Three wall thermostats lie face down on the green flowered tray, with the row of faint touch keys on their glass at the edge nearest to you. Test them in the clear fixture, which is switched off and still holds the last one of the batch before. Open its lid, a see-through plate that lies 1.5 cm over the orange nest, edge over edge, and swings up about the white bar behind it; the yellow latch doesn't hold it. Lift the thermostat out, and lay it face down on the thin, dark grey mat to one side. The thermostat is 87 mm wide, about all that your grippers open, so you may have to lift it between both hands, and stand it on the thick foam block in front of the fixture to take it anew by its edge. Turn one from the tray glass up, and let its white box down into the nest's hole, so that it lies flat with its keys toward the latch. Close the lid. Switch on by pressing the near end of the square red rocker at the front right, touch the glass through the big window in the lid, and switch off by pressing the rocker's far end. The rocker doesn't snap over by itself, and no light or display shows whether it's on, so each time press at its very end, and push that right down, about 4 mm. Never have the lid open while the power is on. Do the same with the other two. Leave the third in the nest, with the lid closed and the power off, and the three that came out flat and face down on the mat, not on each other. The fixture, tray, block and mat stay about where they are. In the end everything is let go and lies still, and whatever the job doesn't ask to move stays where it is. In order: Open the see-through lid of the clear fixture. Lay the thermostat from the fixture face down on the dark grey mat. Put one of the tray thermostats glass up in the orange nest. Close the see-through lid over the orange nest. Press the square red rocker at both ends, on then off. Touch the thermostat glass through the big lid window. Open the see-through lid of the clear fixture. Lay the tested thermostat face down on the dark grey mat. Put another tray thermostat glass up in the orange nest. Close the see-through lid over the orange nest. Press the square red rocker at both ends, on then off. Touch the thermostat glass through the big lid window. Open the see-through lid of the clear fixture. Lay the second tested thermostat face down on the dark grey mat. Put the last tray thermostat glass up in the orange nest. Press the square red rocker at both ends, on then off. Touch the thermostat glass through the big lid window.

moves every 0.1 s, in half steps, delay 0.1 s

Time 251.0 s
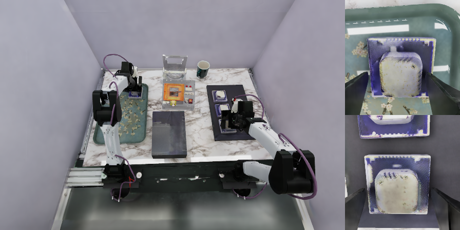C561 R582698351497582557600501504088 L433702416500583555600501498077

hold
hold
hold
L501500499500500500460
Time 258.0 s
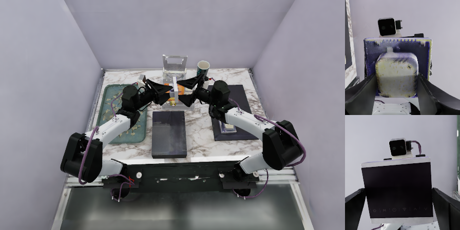C561 R503639368417503555496599490088 L496638366579499562497400501050

R492500485519494494500 L504526496497504508490
R492502485520492495500 L504522496498504507490
R492502485519492497500 L504520496497504506490
R492506485519492497500 L504518496497504506490
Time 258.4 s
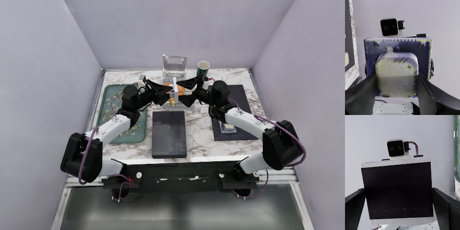C561 R503640367417504555498599490088 L496639366579500561499400501050

R492508485519492497500 L504516496
R494512487520492498500 L503512497
R494508487520492498500 L503508497
R492504488520492498480 L501504499
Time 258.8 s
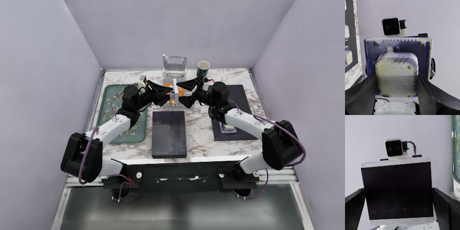C561 R503642367417504556498600490088 L496641366580502561502400502051

R491500487519492497480
R491496487519492497481
R492496488520492498490
R492496488520492498490
R492496488519492497490
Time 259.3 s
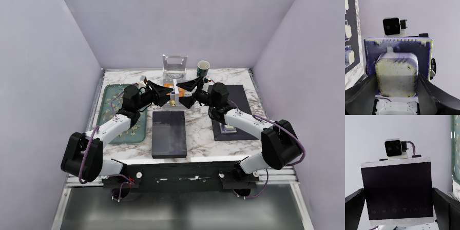C561 R503642367417503556498600491088 L496641365580503560502400501051

R492496488517492498490
R492496488516492497490
R492496488513492496490 L501498499496500496490
R495498488510492496490 L501498499493500495490
